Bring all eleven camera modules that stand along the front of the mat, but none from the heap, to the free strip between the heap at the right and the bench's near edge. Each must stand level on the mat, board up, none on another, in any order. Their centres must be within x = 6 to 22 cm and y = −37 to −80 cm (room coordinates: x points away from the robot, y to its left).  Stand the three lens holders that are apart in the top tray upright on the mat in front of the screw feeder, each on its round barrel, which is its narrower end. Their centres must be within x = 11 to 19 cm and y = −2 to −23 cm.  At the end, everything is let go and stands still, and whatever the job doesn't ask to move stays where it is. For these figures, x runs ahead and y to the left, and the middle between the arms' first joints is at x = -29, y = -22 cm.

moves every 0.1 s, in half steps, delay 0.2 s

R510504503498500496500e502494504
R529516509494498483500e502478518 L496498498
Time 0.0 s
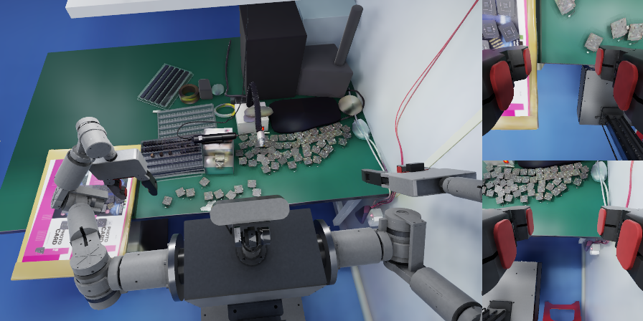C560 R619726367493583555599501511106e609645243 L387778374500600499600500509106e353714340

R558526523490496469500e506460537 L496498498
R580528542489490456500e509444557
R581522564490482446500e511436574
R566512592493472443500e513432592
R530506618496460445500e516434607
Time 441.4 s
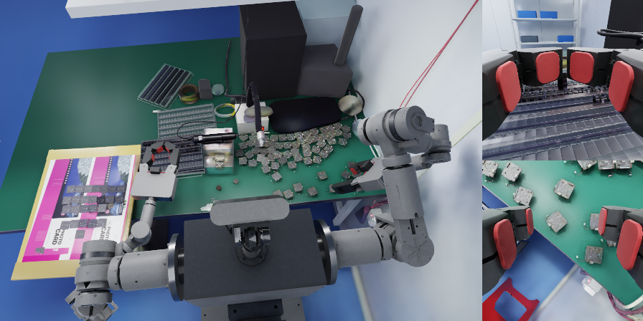C560 R608791393470590530571500570106e584655361 L405783439507502600600505493002e361763272

hold
L503500488
L507500477
L504502482
L502500482
L505500476
L507502473
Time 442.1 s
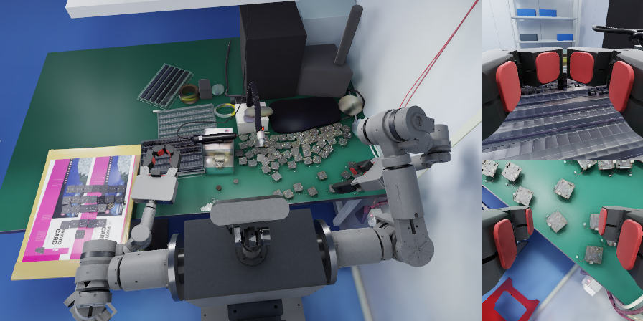C560 R608791393470590530571500570106e584655361 L406784435507503600600505493002e361762270

L507500473
L502500482
L502500482
L505500476
L507500475
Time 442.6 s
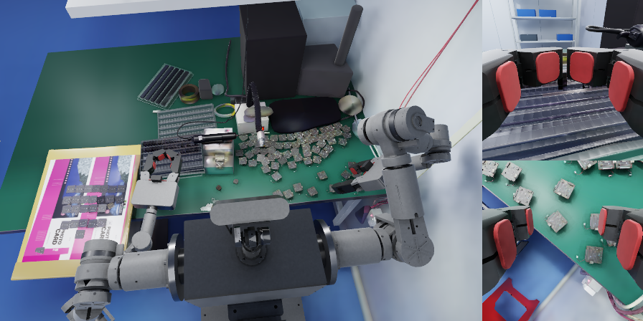C560 R608791393470590530571500570106e584655361 L408784429507503600600505493002e361761265

L505500472
L505500474
L505500474
L505500474
L507500473
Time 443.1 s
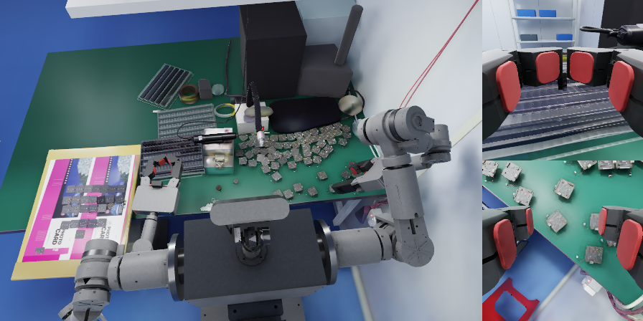C560 R608791393470590530571500570106e584655361 L409784422507503600600505493002e361760260

L507500473
L505500474
L505498474
L505498474
L505500472
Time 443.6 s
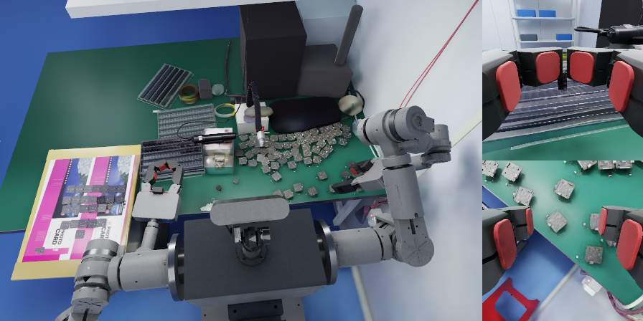C560 R608791393470590530571500570106e584655361 L411784414507503600600505493002e361758255

L505500472
L507500475e509494475
L507502475e509494475
L505506472
L507504475
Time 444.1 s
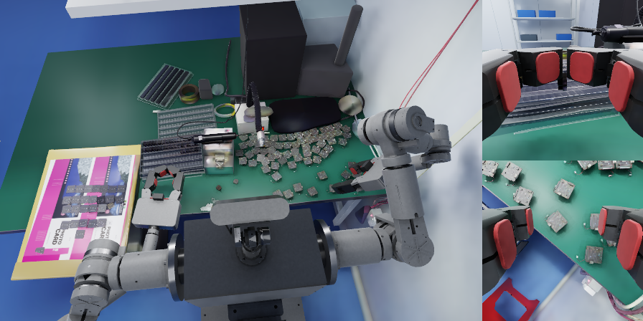C560 R608791393470590530571500570106e584655361 L413784407507503600600505493002e361756250

L505504474
L505504474
L505508476
L505510476
L505512476
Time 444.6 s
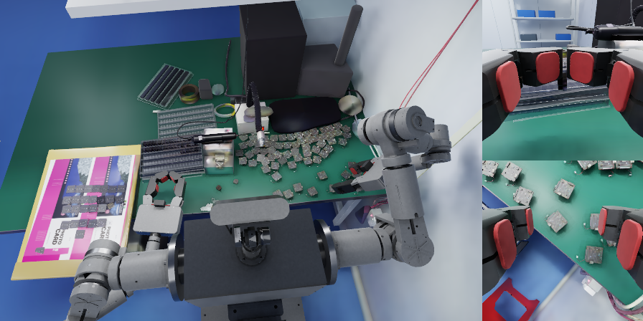C560 R608791393470590530571500570106e584655361 L415785401507502600600505493002e362755246

L505512476
L505512476e508496483
L505512478e510496483
L506516481500500502499
L506518481
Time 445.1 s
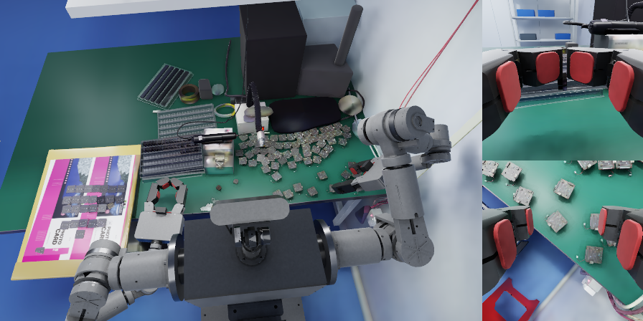C560 R608791393470590530571500570106e584655361 L416789394508503600600505492002e363754244

L505518478
L504516480
L504516482
L504518482
L504518484
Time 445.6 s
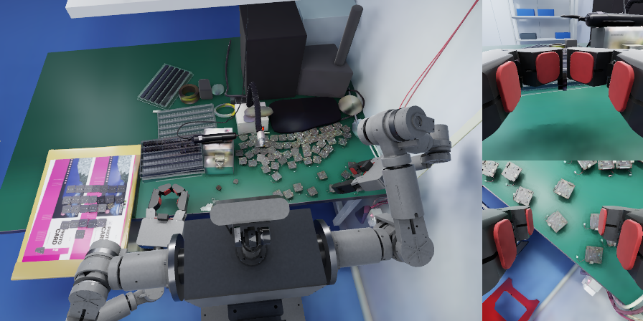C560 R608791393470590530571500570106e584655361 L418794389508503600600506492002e365754242

L504518484
L504518484
L501522490
L500526496
L500526498
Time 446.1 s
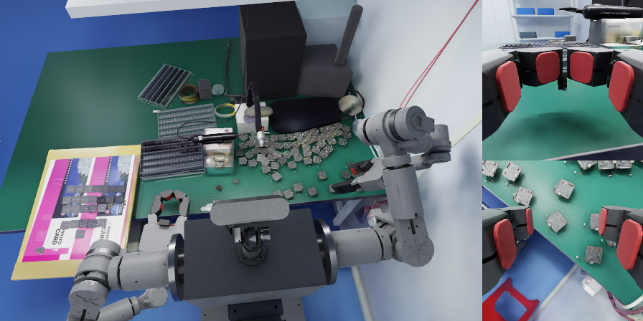C560 R608791393470590530571500570106e584655361 L419801385508503600600506492002e367755242

L500516500
L500516500
L500520502
L500514502
L500506500
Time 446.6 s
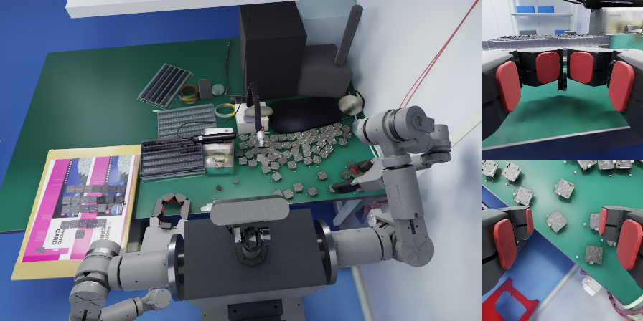C560 R608791393470590530571500570106e584655361 L419807385507503600600506492002e368757244

L500504500
L500504500
L500504500
L498502498500500500540
L498500496500500500540
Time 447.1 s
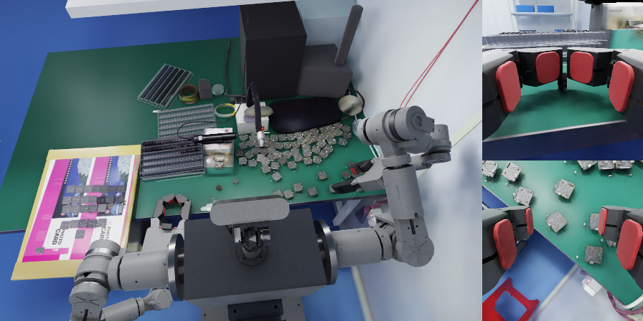C560 R608791393470590530571500570106e584655361 L419808385507503600600506492002e369758245

L499498492500500500540
L499498490500500500540
L501494492500500500540
L498488496500500500530
L498468498500500500520
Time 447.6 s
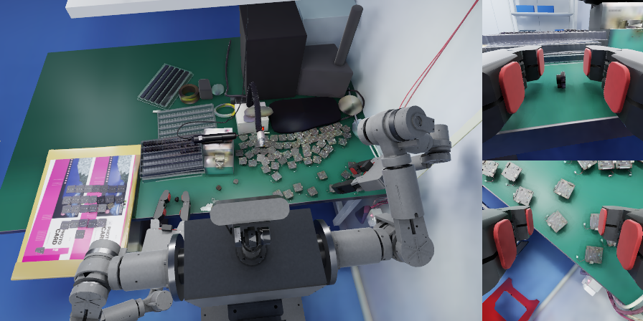C560 R608791393470590530571500570106e584655361 L419808383507503600600506492089e369757244

L500450498500500500505
L500468500
L500494500
hold
hold
